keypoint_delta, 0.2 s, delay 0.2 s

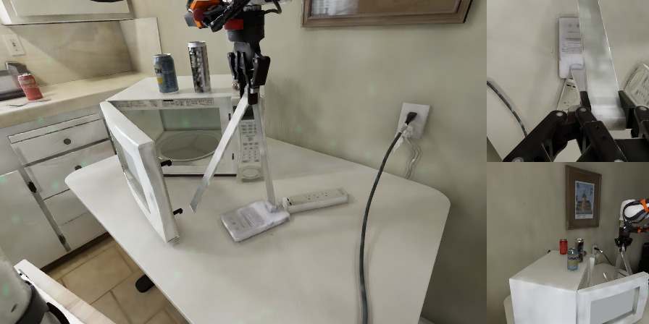R 4 152 550, 0 100 1, -47 -1 88, 34. Camera 519, -3 50 87, 100 5 0

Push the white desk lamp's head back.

R499501501519500463481500534
